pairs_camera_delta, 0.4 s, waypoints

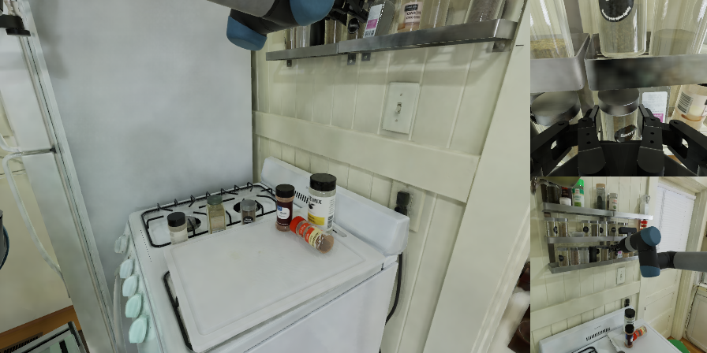R 203 -369 602, 82 12 55, 50 32 -81, 41. Camera 453, 0 -93 -36

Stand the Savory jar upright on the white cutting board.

position x=+0 y=-17 z=-7 rotation rx=-0.3 ry=+0.1 rz=-0.3 grip=-40
